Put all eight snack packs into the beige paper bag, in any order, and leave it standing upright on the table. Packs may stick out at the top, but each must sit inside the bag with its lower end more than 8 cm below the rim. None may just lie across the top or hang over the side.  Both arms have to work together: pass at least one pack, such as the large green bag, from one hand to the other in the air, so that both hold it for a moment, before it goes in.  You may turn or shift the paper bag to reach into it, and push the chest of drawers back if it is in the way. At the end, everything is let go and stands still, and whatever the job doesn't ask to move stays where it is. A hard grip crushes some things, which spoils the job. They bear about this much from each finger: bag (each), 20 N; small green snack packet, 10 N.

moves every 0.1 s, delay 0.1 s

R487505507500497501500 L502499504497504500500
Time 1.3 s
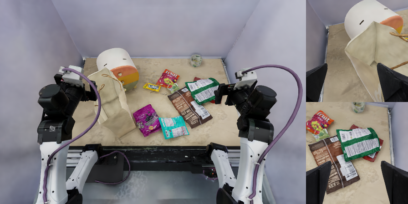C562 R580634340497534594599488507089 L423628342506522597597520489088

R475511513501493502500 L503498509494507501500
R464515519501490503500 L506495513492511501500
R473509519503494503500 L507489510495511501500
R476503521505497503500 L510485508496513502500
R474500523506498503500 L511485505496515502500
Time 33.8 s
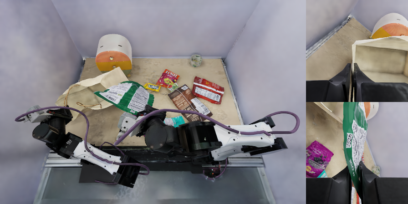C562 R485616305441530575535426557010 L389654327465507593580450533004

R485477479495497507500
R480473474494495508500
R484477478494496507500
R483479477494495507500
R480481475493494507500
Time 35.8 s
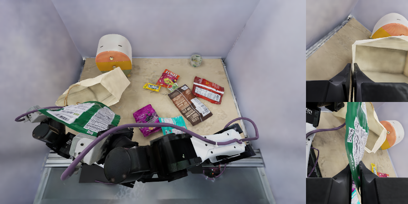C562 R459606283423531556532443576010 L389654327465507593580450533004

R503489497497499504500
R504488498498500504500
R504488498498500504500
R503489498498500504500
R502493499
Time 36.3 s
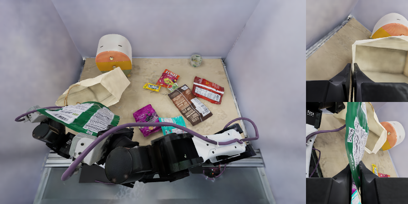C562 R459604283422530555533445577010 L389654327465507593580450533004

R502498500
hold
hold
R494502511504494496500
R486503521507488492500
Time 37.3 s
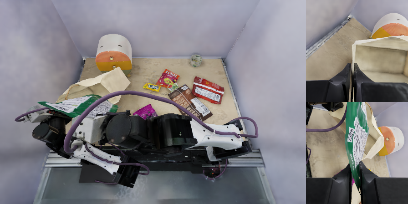C562 R454610297419537546516439578010 L389654327465507593580450533004

R480519528505485500500
R488510529505487504500
R494505529506488507500
R497508530507491506500
R497512531508494504500
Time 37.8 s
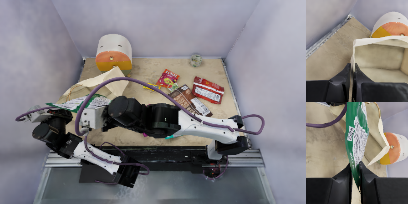C562 R451622310417540539506437577010 L390655328466507594580450533004

R496512528508496503500
R497512526508499502500 L499499500
R498512525508502501500
R499513525507505500500
R500513524507506500500
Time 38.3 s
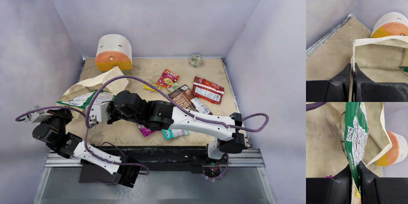C562 R450629317418539541504432573010 L390655327465508593580450534004

R500510520506506500500
R499512521505507499500
R499512521504508498500
R498514523504509497500
R498516523504509497500
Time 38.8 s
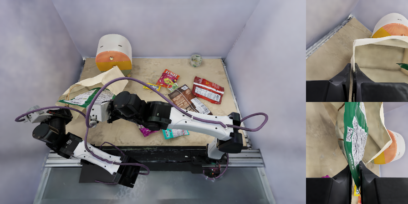C562 R450630319419539544506430571010 L389655327464508593579449535004

R498516523504509497500
R498514523503509497500 L501498500
R498514522503509497500 L502498500
R498513521503508498500 L502498500
R499509519502507499500 L502498501
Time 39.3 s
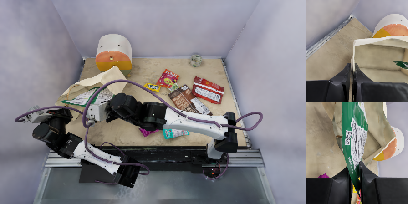C562 R449634322423541550506428569010 L389655327464507593579449535004

R499505517502505500500 L501499500
R499503515502505500500 L501499500
R499502514502504500500
R499502513502504501500 L502499501
R499501513502504501500 L501499501
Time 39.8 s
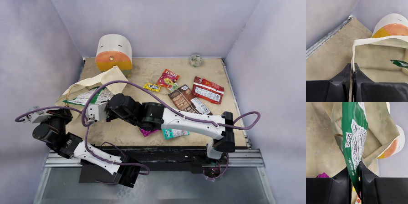C562 R449636324425542551507428569010 L389655327464507593579449534004

R499500511502503501500
R499498509502503501500
R499494504501501502500
R500490501501501503500
R500490501501500503500
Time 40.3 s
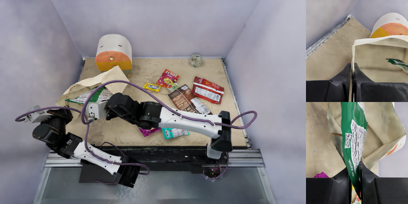C562 R449638326427543554507427568010 L390654327466506594580450533004

R500490501501500503500
R500491501501500503500
R500491501501500503500
R500491500501500503500
R500492500
R500493500
R500493500
R500494499
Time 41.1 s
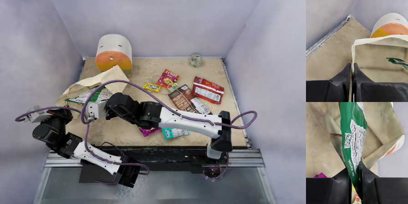C562 R449637327427542554508427568010 L390654328466506594580450533004

R501495499
R501496499
R502498499
R502498499
R502498499
R502498499
R502498499499500500523
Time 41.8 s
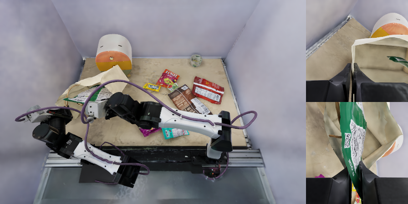C562 R448637327426540554509427567010 L390654328466506594580450533004

R502498499500500500523
R503500499499500499518
R504508499499500496500
R501517498498499494500
R499523496498498492500
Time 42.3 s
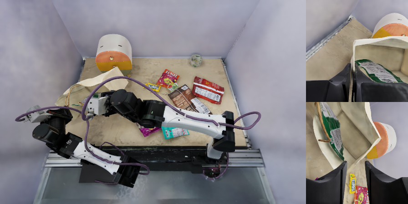C562 R449629328425534556516426565032 L389654327465507593581451534004

R498525496497498492500
R498524496497498492500
R498522496498498493500
R505512486498498495500
R513501477498498496500
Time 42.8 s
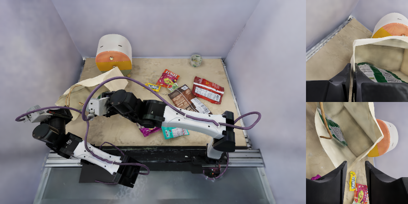C562 R450632327426538556512426566032 L389654327465507593581451534004

R517495475499499497500
R528487471499501499500
R539479473499503500500
R536481482499504501500
R538493499498510498500
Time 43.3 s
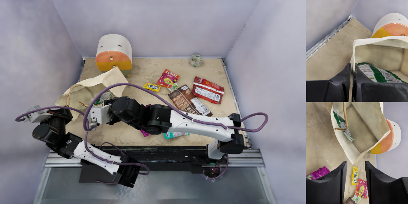C562 R457628318426541553508427567032 L389654327465507593580450534004

R539509514497516495500
R535520519497517492500
R537525524496518491500
R540524529497520492500
R541523532497520492500
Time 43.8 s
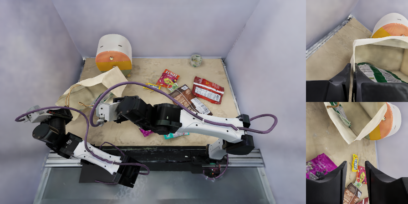C562 R467631323437547562514428568032 L389655327465507593580450534004

R542524532497520492500
R542522532497520493500
R542522531497520493500
R542523531497520492500
R542524531498519492500
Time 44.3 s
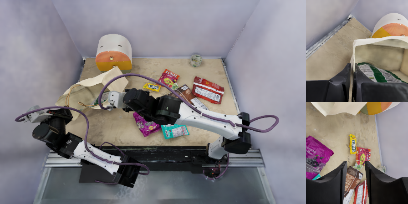C562 R480639335457554572523429567032 L389655327465507593580450534004

R541526531498519492500
R531523522498515493500
R531522522498515493518
R530524523497515492518
R534529529497516491513
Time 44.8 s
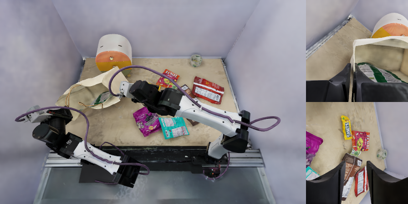C562 R491644345472558576530430565049 L389655327465507593580450534004

R530527524497514491500
R531527523497514491500
R531528522497514491500
R535531526497516491500
R531528522497514492500
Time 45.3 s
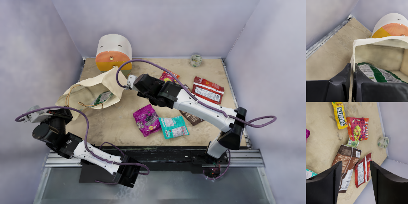C562 R501651355488563577536430562050 L389655327465507593580450534004

R533529522497514491500
R533528520497513491500
R537530523497515490500
R532527519497513491500
R534528519497514491500
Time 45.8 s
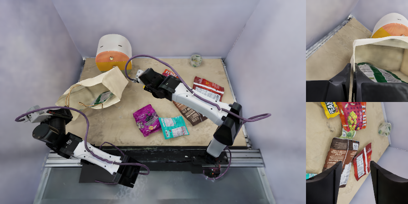C562 R513658365504566575541430559050 L389655327465507593580450534004

R534528518497513491500
R539529521497515490500
R534526517498513491500
R535527517498514490500
R534526517498514490500
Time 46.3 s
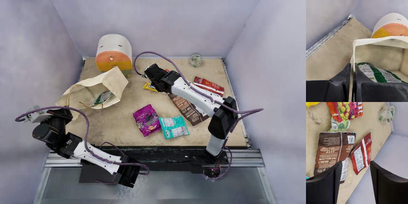C562 R524666373520568570544429555050 L389655327465507593580450534004

R538527520498515490500
R533522517498513491500
R535518518499514492500
R534514519500514492500
R537514523500516492500
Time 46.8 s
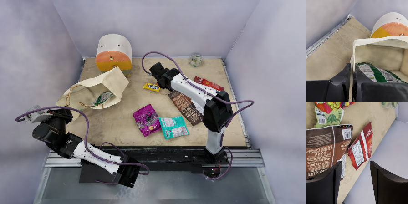C562 R535675379534569564546429553050 L390655327466507594580450533004

R531510519501514493500
R533511518501514492500
R534511517501514491500
R537513522501515491500
R531511517500513492500
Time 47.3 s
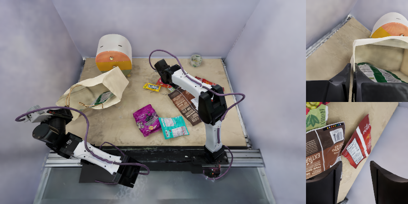C562 R547683389549568555550427546050 L390655327466507594580450533004

R535514515500514491500
R535514514500514491500
R536515516500514491500
R531513513500512492500
R530514508500510492500
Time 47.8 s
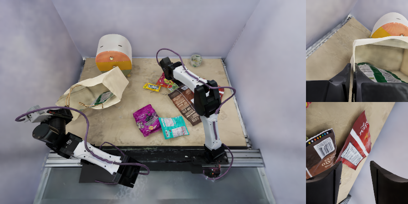C562 R557690395559566547552425541050 L390655327466507594580450533004

R524511505500508493500
R519510505501506493500
R515510505501505494500
R515509505502505494500
R514506505503505495500
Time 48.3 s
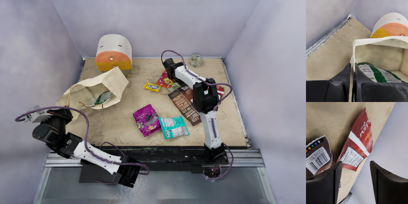C562 R563696396563565542552424540050 L390655327465507594580450533004

R512503506503505495500
R512503505503504495500
R511504505503504495500
R512504504502504495500
R511503503502504495500
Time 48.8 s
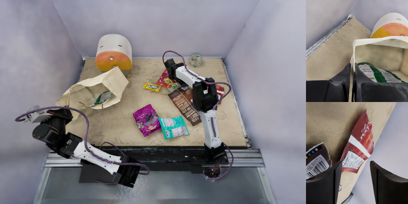C562 R565698397565564541552424538050 L390655327465507594580450533004

R510502502502503495500
R508499502502503495500
R506496502503503496500
R506496501502502496500
R506496501502502496500
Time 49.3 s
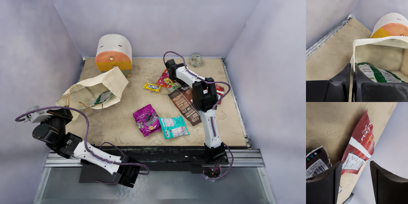C562 R566699398566564540552423537050 L389655327465507593580450534004

R505497501502502496500
R504499501501502497500
R503500501
hold
R501499498
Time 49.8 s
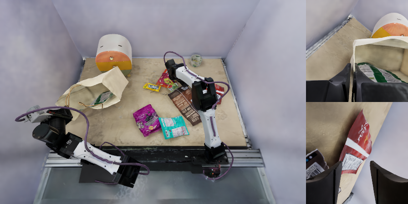C562 R568699399569561540550421535050 L389655327465507593580450534004

R500499498
R499499498
R499499498
hold
hold
hold
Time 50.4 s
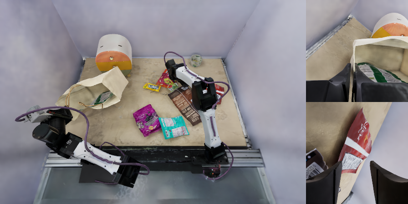C562 R568699398569561539550421535050 L389654327465507593580450534004

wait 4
R503510503
R506522505
R510526509
R516531509
R523533510498499497500
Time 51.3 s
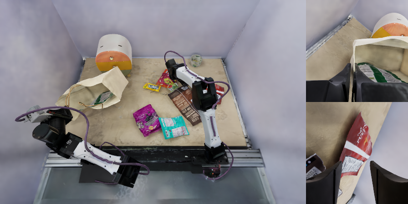C562 R569700401568560541551420531050 L389654327465507593580450534004

R527533510498499495500
R529526514501498491500
R531518517504498487500
R534512519503498488500
R536510521502498490500
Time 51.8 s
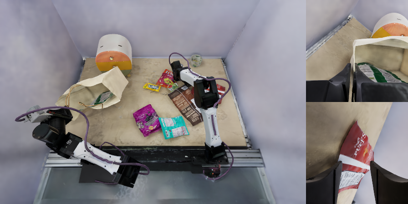C562 R579706406572554543545416528050 L389654327465507593580450534004

R527510515500499494500
R518511508498499495500
R507512502497498496494
R502511500497498497494
R501511500497498498489
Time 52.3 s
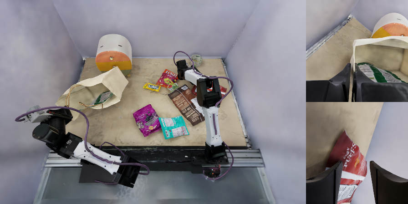C562 R586705410575550544542413526044 L389654327465507593580450534004

R501511499497498498489
R501511498497499498490
R501509497
R501507497
R501504497
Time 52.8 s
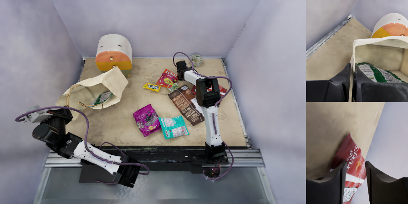C562 R587707410575549544540413528033 L389654327465507593580450534004

R500502497
R500502498
R500502498499500501494
R500502498499500501494
R500502498500500501489
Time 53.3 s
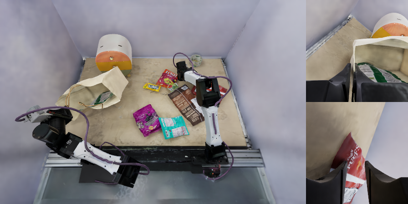C562 R587708410575549544540413529028 L389654327465507593580450534004

R499501499500500501491
R499500500500500501493
R499498501
R499498502
R499498502
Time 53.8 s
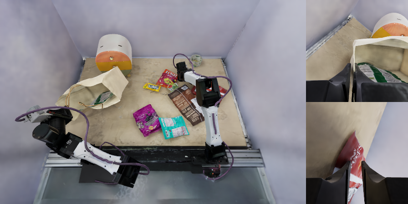C562 R587709409576549543540413530019 L389654327465507593580450534004

R499498502
R499498502501500501494
R499498502502500501494
R499498503502500501494
R499498503
R499497503
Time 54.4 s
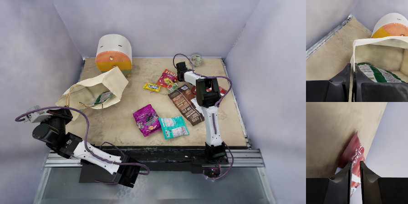C562 R587709409576550543540413530012 L389654327465507593580450534004

R499497503
R499497503
R499497503
R499497502
R499497503
R499497503
R499497502
R500498502
R500498501501500500495
R500498501500500500495
